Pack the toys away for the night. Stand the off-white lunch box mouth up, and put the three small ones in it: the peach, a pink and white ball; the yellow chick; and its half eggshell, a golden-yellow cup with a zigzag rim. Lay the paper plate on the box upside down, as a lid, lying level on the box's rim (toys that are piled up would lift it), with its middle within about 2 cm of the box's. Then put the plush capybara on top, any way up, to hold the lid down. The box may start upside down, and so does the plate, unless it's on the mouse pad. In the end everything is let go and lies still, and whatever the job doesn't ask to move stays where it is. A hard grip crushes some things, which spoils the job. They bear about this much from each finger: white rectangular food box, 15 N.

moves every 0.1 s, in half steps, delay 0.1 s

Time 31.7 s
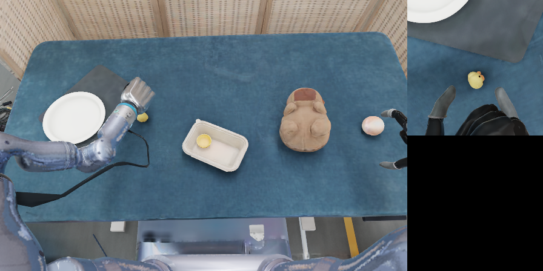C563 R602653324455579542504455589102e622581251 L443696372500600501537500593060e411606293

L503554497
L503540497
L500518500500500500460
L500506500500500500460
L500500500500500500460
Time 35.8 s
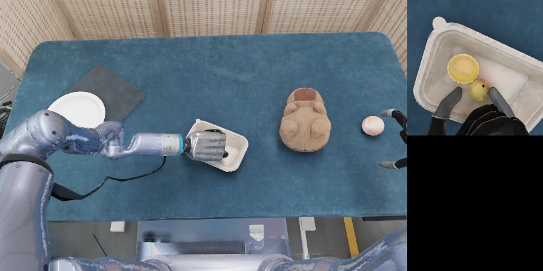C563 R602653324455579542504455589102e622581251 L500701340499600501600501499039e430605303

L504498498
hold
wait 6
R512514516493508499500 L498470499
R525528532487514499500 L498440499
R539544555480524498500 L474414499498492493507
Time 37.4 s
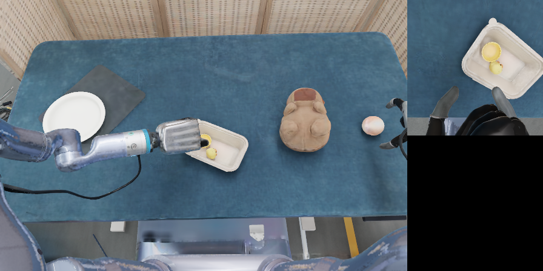C563 R620672345471591529535482592099e618582268 L478678335518598497595483525055e404589294

R542562577473532503500 L366456473490456472515
R539556568475530502500 L366458471488456474512
R525542551482522503500 L368456469488456474516
R511530536488514505500 L366456471491456474512
R507518514493506502500 L368456472491456474515
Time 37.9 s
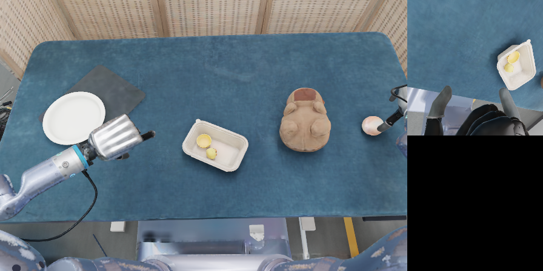C563 R629684360476595517555499584099e610585284 L447667328544590498572466560076e388586275

R499506504 L364458474490456475511
R498504499 L365462478492458479514
L374466477493462481511
L405474481495472488510
L428482485497480495506
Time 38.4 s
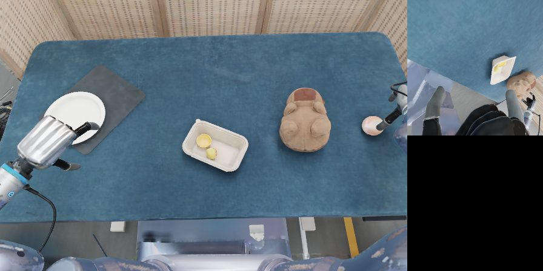C563 R629684361475595517556500583099e609586286 L418657322561579509540460582093e383581261

L463492491498490496500
L480500496
L493504499
L493504499
L493504499
L493504499
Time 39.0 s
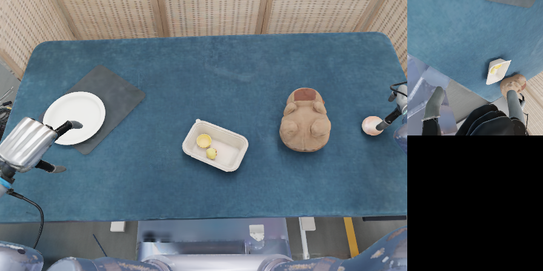C563 R629685361475595517555500583099e609586286 L414655321562578511536459584094e382580258

L496504499
hold
hold
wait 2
R500526500
R500552500
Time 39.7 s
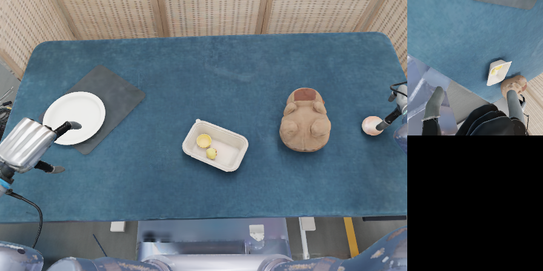C563 R630686362476596517556499583099e608589286 L414656321562578511536460584094e382580258

R494570495
R497570495
R498554496
R498540496
R501520498500500500460
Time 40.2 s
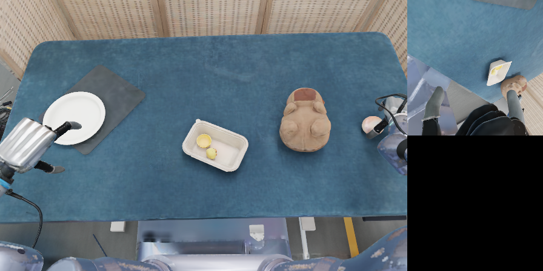C563 R629700361475595517555500583099e604601286 L414656321562578511536460584094e382580258

R500508497500500500460
R501500498500502500460
R504500498500502500460
R501500498500500500460
R500498500500500500460
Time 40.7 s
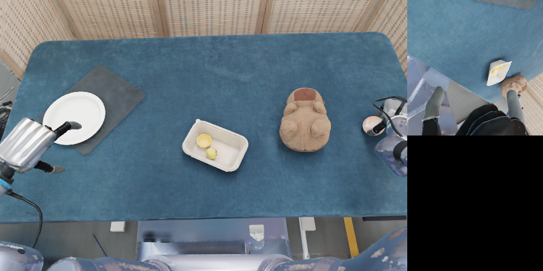C563 R629701361476596517556500583061e603602286 L414656321562578511536460584094e382580258

hold
hold
hold
hold
R502470501
R500440500
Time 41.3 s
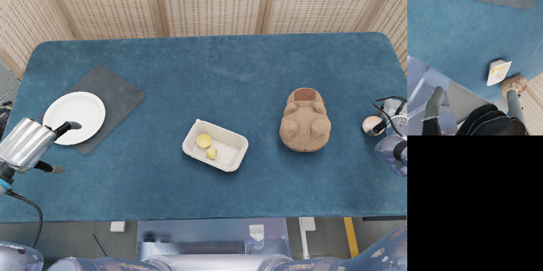C563 R628700360475596516555501583061e605598286 L414656321562578511536460584094e382580258

R492402503501498498490
R476384500503494500490
R447380496503486500490
R430386492501482498490
R409398489502478501490
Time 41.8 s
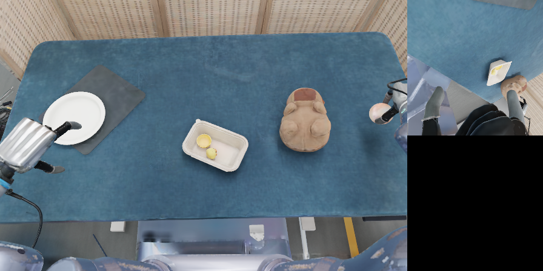C563 R618674358474596513548501588061e609576285 L414656321562578511536460584095e382580258

R404406488503476500490
R390428483501472498490
R378444484503470500490
R370470482502468501490
R368486483502468501490
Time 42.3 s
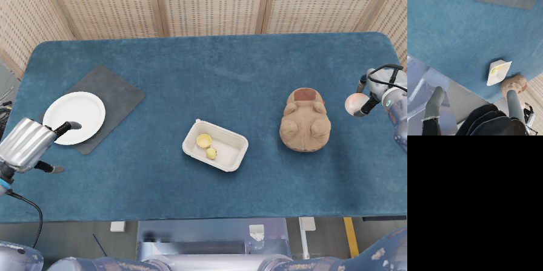C563 R591658353472596507525500597061e606562286 L414656321562578511536460584095e382580258

R363496481502468501490
R360498478502466501490
R361498477502466501490
R362498478500466500490
R362508478499468502490
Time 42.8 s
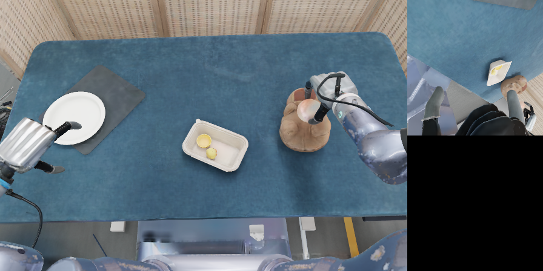C563 R557658347472596499496500600061e599567294 L414656321562578511536460584095e382580258

R362516478500468503490
R369540476500468503490
R375558479500470503490
R391582479500474500490
R398592480500476500490
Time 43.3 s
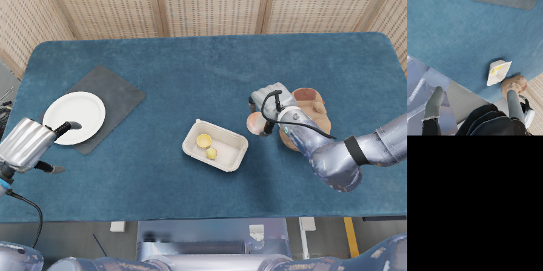C563 R526669343472596492471499596061e586582304 L414656321562578511536460584095e382580258

R421590481500480500490
R435582483499484502490
R464574490499492502490
R483570493
R497560495
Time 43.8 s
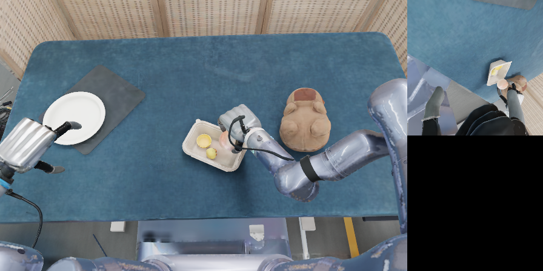C563 R514689341472595489461499592061e576599305 L414656321562578511536460584095e382580258

R497552495
R497540497
R498536496
R498522496498498499517
R498510496498498499517
